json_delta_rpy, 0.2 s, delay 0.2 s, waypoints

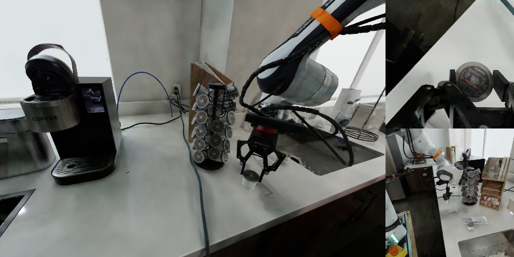R 446 125 102, -16 41 -90, 89 44 4, 50. Camera 266 485 412, 74 -53 -41, -57 -82 4

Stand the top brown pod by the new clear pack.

{"arm": {"position": {"x": -1.0, "y": 5.6, "z": -32.0}, "rotation": {"roll": 3.0, "pitch": 1.4, "yaw": -0.7}, "grip": 0.11}}
